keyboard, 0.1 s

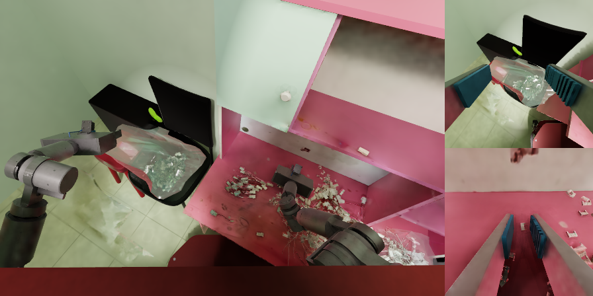R 320 829 416, 39 61 69, 87 0 -49, 22. L -377 555 406, -1 67 74, 100 -1 2, 74. Base. Camera 846, 0 84 54, 100 0 0

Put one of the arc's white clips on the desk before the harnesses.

R> x4
